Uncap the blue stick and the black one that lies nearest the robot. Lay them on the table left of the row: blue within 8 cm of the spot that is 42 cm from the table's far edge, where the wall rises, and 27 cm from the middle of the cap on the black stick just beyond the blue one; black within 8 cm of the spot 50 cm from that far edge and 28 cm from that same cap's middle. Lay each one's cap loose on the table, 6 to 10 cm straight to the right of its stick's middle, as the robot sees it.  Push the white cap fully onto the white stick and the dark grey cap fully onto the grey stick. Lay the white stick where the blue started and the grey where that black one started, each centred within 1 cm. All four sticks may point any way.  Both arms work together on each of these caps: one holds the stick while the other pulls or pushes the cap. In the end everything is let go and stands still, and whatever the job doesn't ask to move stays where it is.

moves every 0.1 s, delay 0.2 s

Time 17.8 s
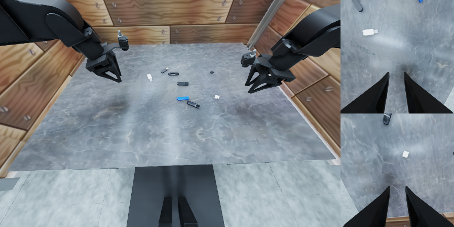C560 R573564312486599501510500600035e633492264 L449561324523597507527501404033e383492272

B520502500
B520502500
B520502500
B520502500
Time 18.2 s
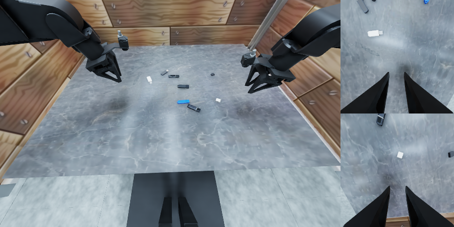C560 R574569316486599501510500599035e634497267 L451566328523597507526501404033e384496277

B520502500
B520502500
B520502500
B515502500
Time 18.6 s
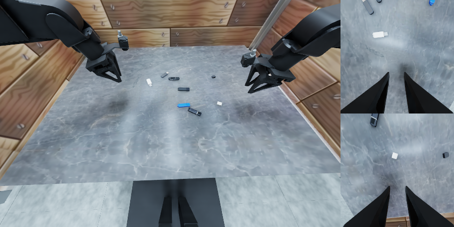C561 R571569314486599501509500600035e631497266 L447565325522597507527501404033e381496272

B510502500
B505502500
hold
hold
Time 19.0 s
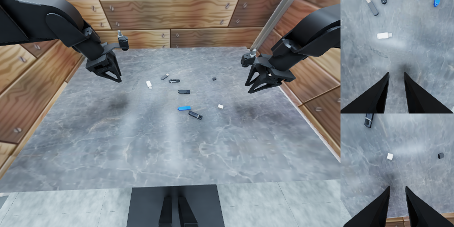C560 R574569315486599501509500600035e634497266 L450566326523597507527501404033e384497274

hold
R493502496500501504500 L512503496501503497500
R486505493501503507500 L525506491502507494500
R482507489501504508504 L533509486501510494507
R481508486501504508504 L538508485501512493507
R480507486501503508500 L539506486502512493500
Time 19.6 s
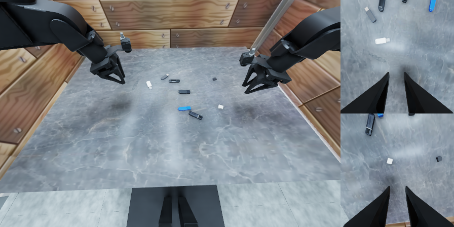C560 R568569313480598503513500599035e632497265 L453566323528596507523501403033e382497274

R481507486501503509505 L537507485501511493500
R481507486501504509505e506514494 L538507485500512493500e511516518
R481507486501504508500 L538507486500512493500e512517518
R480507485502503508500 L539507486500511492508
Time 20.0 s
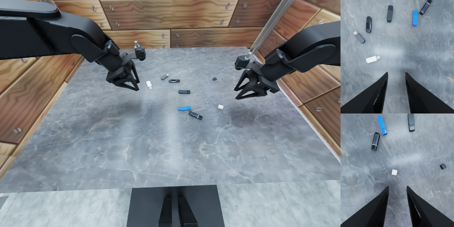C560 R560571310468594507521500598041e634500263 L467569318539592504508501400038e386500279

R480506486503503508500 L537506486500511493508
R480506485502503509500 L537506485500511493500
R480507485502503508500 L537508485499511493500
R480507486502503508500 L537507485498512492500
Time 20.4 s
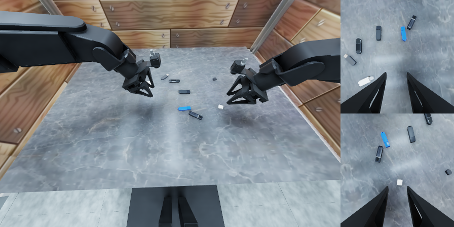C560 R552574306457589513528500596042e635504262 L481572313549587498494502400045e391506286

R479506484502503508500 L537507487499511492500
R480506485503503508500 L535507492499509493500e521522518
R478505483503502509500 L535507491498509493500e522524518
R479507483502503508500 L537507492498509492500
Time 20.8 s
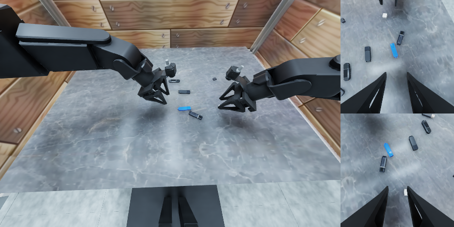C560 R544577303448583520536500593042e635508263 L495575307557581488478501403045e399511294

R479506483502503507500 L535507492498509493500
R478505483502501507500 L532506494498508494500
R480504484501500506500e497518508 L527506495498506496500
R485505487501500505500e497517506 L523504498499504496500
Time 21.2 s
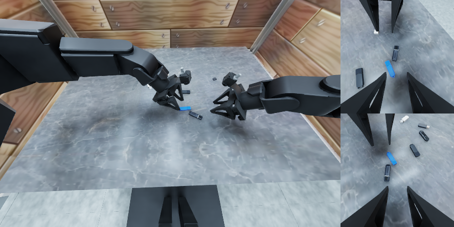C560 R537578300441575530543499590042e635513265 L509578302563574477464501407045e407519300

R488501491501499504500 L515502500500503497500
R490500493501499503500 L512502500500502498500
R491501494501500503500 L512502501500503498500
R492504492500500502500 L513502499499503498500
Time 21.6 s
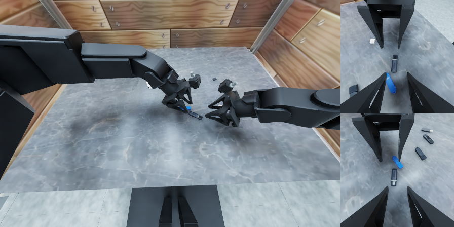C560 R533580297437571532545500589042e634518267 L516580299564571471458501409045e414523304

R492502493 L512503501499501498500e509511503
R492502493500499502500 L510502501500501498500e507511502
R492502493501499502500 L510502501500501498500
R494504493500500502500 L510501500500502499500
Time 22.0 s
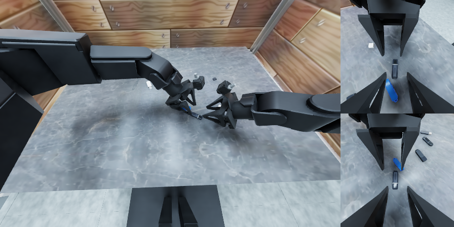C560 R531580296436568534547500588042e633520269 L520580298565569468455501411045e417525305

R494503492 L509501501500502499500
R496503493 L506501502
R496501495 L503501503
R497502495 L503500503
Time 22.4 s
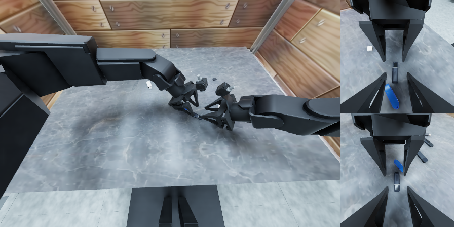C560 R529580295435567536548500588042e632522270 L522581297565568465452501412045e419527306

R497502495 L503500503
R498502495 L503500503
R497502495 L502500501
R498501497
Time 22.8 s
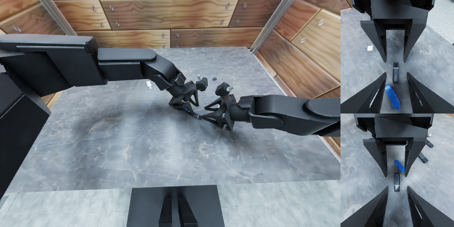C560 R529581295435567536548500588042e632522270 L522581298565568466453501412045e419527306

R499500498
hold
hold
hold
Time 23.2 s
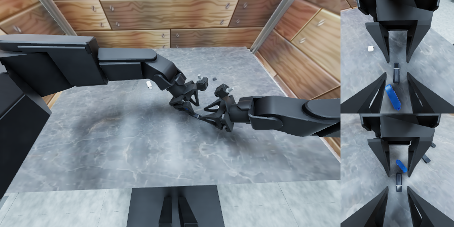C560 R528581294434567535547501588042e631522271 L523581298565568466453501412045e420528306

R500508502501500500493 L501507500500499500487
R500514503501500500493 L501513500500499500487
R500518502 L501515499498499500493
R501514506 L501511500
R501511505 L500510501
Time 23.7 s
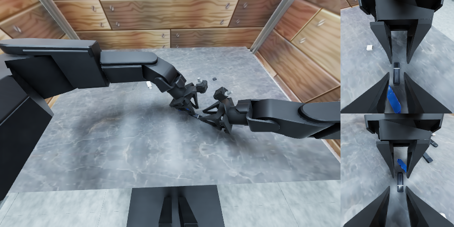C560 R528583293433566535546500589035e631524271 L523584298566567466453502412032e420529306

R501511504 L499510500
R501511503 L499510500
R501509503 L499508500
R501509504 L499508500
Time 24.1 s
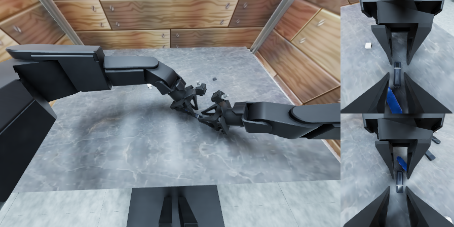C560 R528587294433566535546500589035e630525273 L524587298566567467454501411032e420532306

R501510503 L499509499
R501508502e500508499 L499507499
R502505503e501506498 L499504499
R501501505 L498503500
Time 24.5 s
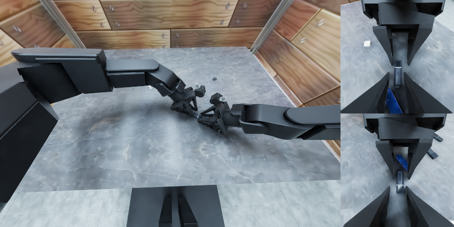C560 R528590294433566534546500589035e630527273 L524589298567567467454502411032e421534306

R502501506 L498503500
R502501506 L499503500
R502501506 L499502500
R502501504
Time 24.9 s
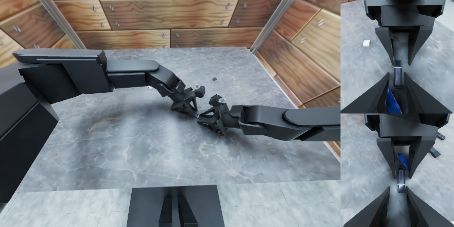C560 R528590294433566534546501589035e630528273 L524590298566567466454501411032e421534306

R501501502
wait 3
L500501500
hold
L500502500
hold
hold
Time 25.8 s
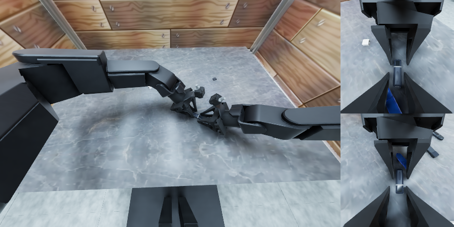C560 R528590294434566535546500589035e630528273 L523590298566567466454501411032e421534306

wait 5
L500500499
L500499499
L499499498
L499499497
L499501497
L499503497
L498503497
L498503497
L498503497
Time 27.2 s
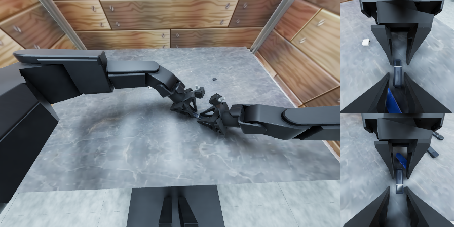C560 R528590294434566535546500589035e630528273 L524590298566567466454501411032e421534306

L498503497
L498503497
L498503497
L498503497
L498503497
R500500500500500500465 L498503497500500500468
R500500500500500500465 L498503497500500500468
R500500499500500500481 L498503499500500501483
R500500499500500500485 L498503499500500501484
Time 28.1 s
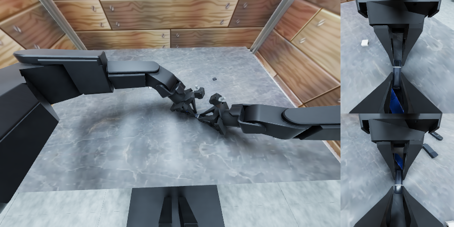C560 R528590295434566535547500588018e630528273 L524590298566567466453502412017e421534305

R499500498500500500485 L498503499500500501484
R499500498500500500485 L498502499500499501484
R499494498 L498497499
R499487498 L498490499
R500484498 L497488500
R502483497 L498486500
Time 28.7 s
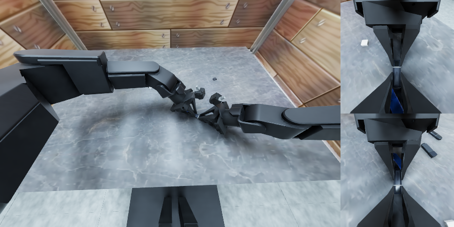C560 R528590295435567535548500588016e630528272 L524590297566567466454501411017e421534306

R508484498 L498486503
R511487497 L498489504
R510491498 L497493504
R506491499 L498494504
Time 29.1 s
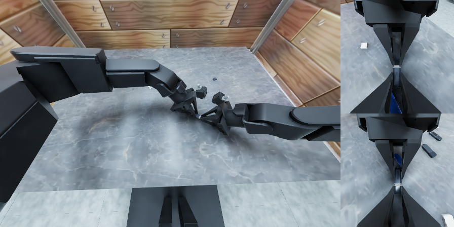C560 R530588293434567534547501588016e632526270 L524588296565567465453500412017e421533306

R504490498 L498494503
R506491497 L498494504
R506492497 L498494503
R505493496 L498495503
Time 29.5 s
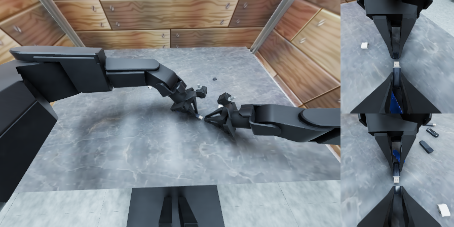C560 R534587292435568535548501588016e634524266 L524588296565567466453500412017e421533306

R505492497 L497497501
R503492498e505498488 L498498501
R501492500e504499492
R498492500
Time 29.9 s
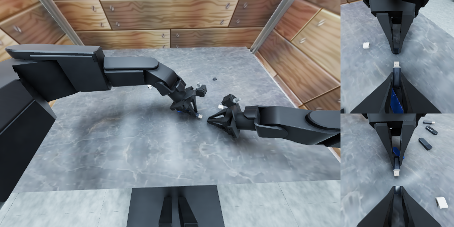C560 R536587291435568535548501588016e636523262 L523587297565568466453501411017e420532306

R498495499
R498495499
R498495499
R498495499
R499496500
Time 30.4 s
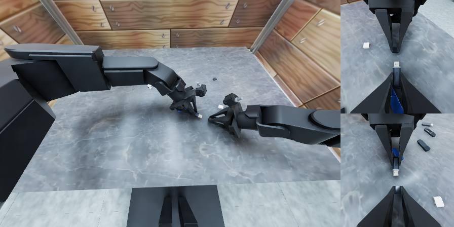C560 R536586291435567535548500588016e637523261 L523587297566568466454501411017e420532306

R500498501
R500498501
hold
hold
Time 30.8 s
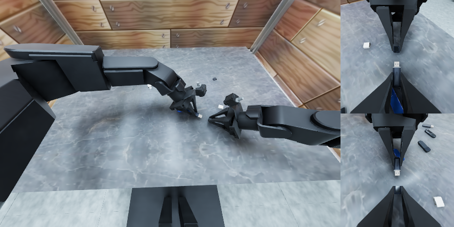C560 R536585290435567535548500588016e637523261 L523587297566568466454501411017e419531305

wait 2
R490493504 L488493502500499499490
R479486507 L476486504500497500490
R464487507500497502490 L466488507500495500490
R460492507501496502490 L465493506501496500490
R467498506 L469499503500497500490
R467499506 L470500504500497500490
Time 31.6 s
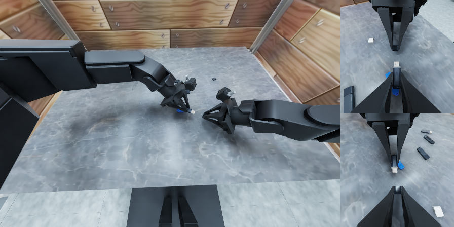C560 R531583295435567537549499587016e634527271 L516584301567568470458501409017e413529303

R467500508e472523530 L468500506500496500490
R467501506e473523527 L469501507501496500490e473502480
R469504508 L468501507501495500490e473503478
R468505510 L468502505500495500490
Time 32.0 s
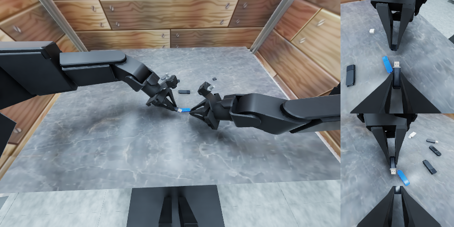C560 R516580296434566536547499588016e621532283 L500581301569567472463500407017e399526294

R468503509 L468508501499496501490
R468503509 L469506504499496500490
R469504511 L467505504499496500490
R469503510e469516517 L467507507500495501490
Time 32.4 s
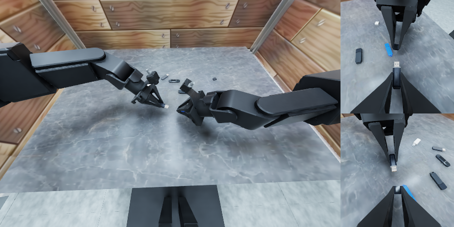C560 R504580299434566535546499589016e609538293 L487580304571567477468502405017e389524285

R468503510e469516515 L466507509500494501490
R467504511 L465507508499494501490
R469505509 L466507508499494501490
R469506509 L466511509499494501490
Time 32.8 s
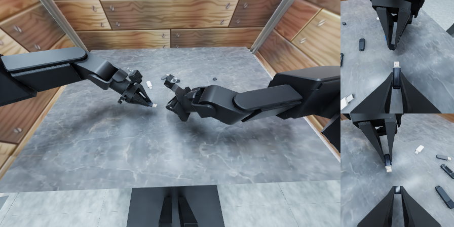C560 R493580303434566536547499588016e598542299 L475580305572567481472502404017e382523277

R470508511 L465514508499494501490
R469509510 L466514508498493501490e489509481
R481506506 L478511506499495501490e493508488
R487510506e488511501 L485513506499496501490
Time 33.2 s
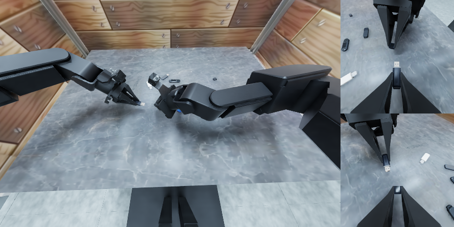C560 R481581307433566536546498589016e586544304 L462581307573567485478502402017e376522270

R487513505e488513500 L486514504
R485515504 L483516504499497501490
R486512501 L485514503499496501490
R490510502 L487512502499498501490
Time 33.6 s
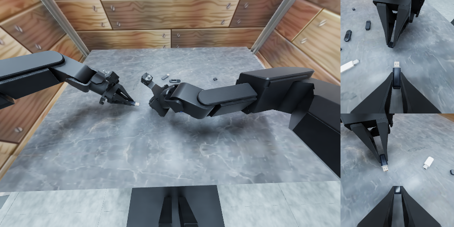C560 R476584309434566536547499588016e581547305 L456584309573567488481502402017e375524266

R494512499 L492513501
R497514498 L496514502
R498515497 L498515500
R499515497 L499513500
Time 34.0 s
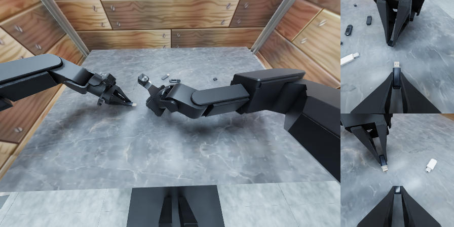C560 R473585310434565536547499588016e578548306 L452586309574567489483503402017e374525265

R499514497 L500512500
R499514497 L500512501
R499512498 L500511500
R499510497 L501509500
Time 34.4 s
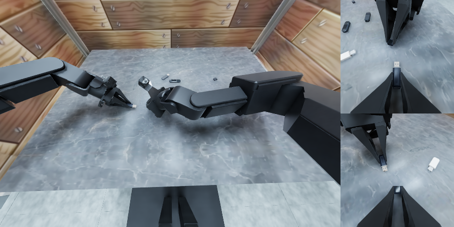C560 R473587310434565536547499588016e578550305 L452589309573567489483502401017e374526264

R499509497 L501507500
R499508497 L502507501
R499508497 L502507500
R499508497 L502505500
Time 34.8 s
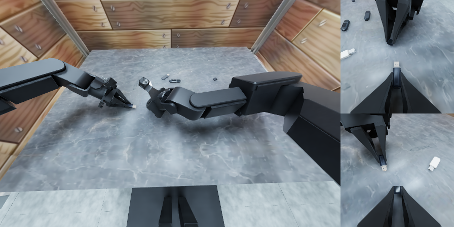C560 R473588310434565536547499588016e578550305 L451590309573567489484502401017e374526264

R499507497 L502503500
R498504498 L501502501
R499501499 L500502500
L500502499
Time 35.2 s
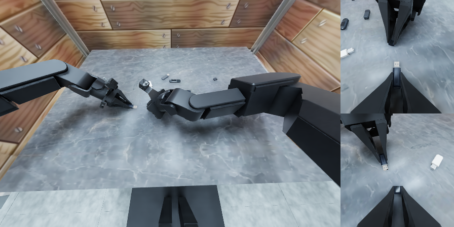C560 R473590310434566536547499588016e578551305 L452590309573567489484502401017e374527265

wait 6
R500500500500500501514 L500501499499500500514
R500500500500500501514 L500501500500500500513
R500501500499500500512 L500500500500499500511
L500501498
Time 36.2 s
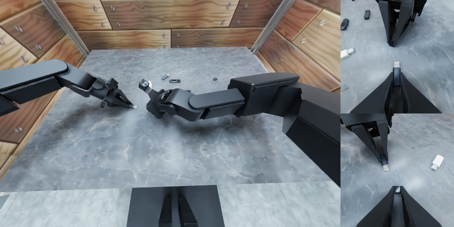C560 R472590310434566536547499588022e577551305 L452590310574567489484502401022e374527265

L499501498
L499501498
L499501498
R501492501 L499491498
R501483501 L499481498
R500477502 L499476500
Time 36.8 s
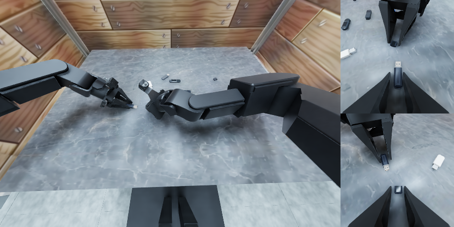C560 R472590309434566535547500588028e577551305 L452590310573567490485501401027e374527265

R498475501 L498473506503500499500
R508477502503496501506 L511479504503498499507
R518481500502492501506 L525484502502496500507
R531488504502492500509 L534488496502498499509
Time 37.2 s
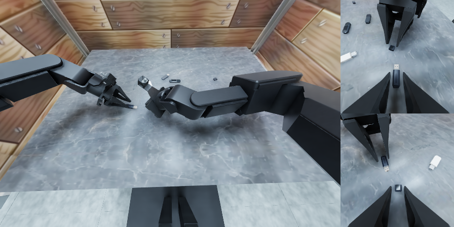C560 R473586308434567533546501589029e579549305 L453585309573567489485499401029e374525265

R534491508502493500506 L539490496503499499506
R531492505501492500500e541487485 L544491494501499498500
R530491505502491501506e538487483 L544492493501500498507
R531493506502493501506 L542492494501499498507
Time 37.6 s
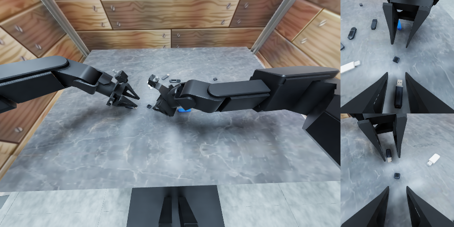C560 R483584306430568523532501595039e592543302 L464584309573568495494500400038e376525268

R532497507501493500500 L542492494501499498500e513513516
R531495508502492500500 L542493492501499498500e514516517
R533496512503494499500 L544492493501498497500
R533496511502494499500 L543489494502499497500
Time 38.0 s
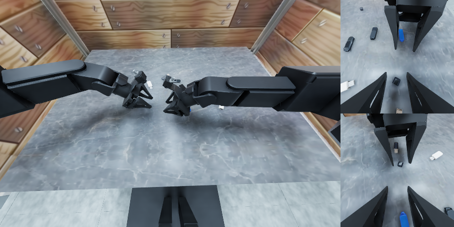C560 R493583304426566510516502599044e606539295 L479584309572569500499500400044e380528275

R532497508501493499500 L542488495502499497500
R530498509501494498500 L539490494501499497500
R526498509501496498500 L534490495501499497500
R521497509502497499500e512494489 L527491496
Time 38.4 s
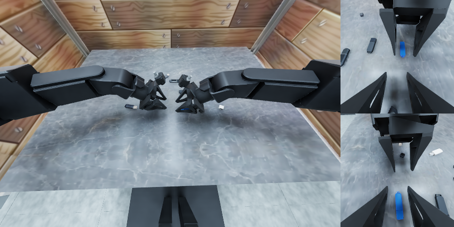C560 R505582304425566501502501600044e615533289 L494584308572569504505501400044e387534282

R514497508e508497492 L517491498
R510497509501500501500 L514494500501500498500e507509504
R510501505501498500500 L514496501502498498500e508511504
R512502508 L516496499501499497500
